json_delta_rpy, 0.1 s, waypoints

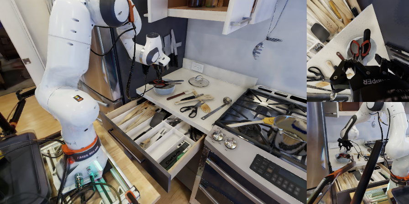R 642 251 140, 33 19 -93, 52 78 34, 71. Camera -36 -496 639, 52 63 -58, 76 -65 -2

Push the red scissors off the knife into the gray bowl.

{"arm": {"position": {"x": -0.6, "y": 14.7, "z": -29.9}, "rotation": {"roll": 0.0, "pitch": 0.2, "yaw": 0.2}, "grip": 0.80}}
